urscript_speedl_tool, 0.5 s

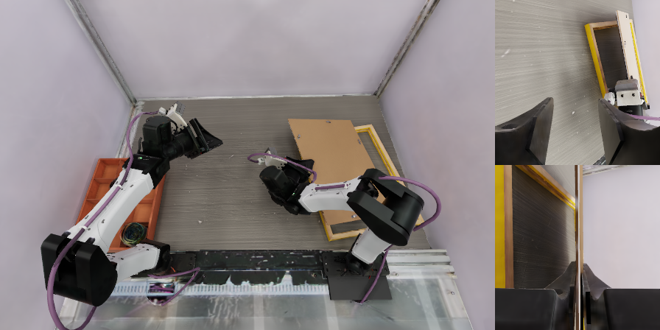R 192 730 429, 43 17 89, 33 -94 2, 5. L -123 630 442, 58 43 70, 69 -70 -15, 47. Camera 859, -2 87 50, 100 2 0

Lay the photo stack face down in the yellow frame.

speedl(in_tool([-0.001, 0.000, 0.002, 0.00, 0.00, 0.00]), a=5) # right
rq_move(255) # right
speedl(in_tool([0.000, -0.001, 0.001, 0.00, 0.00, 0.00]), a=5) # left
rq_move(117) # left
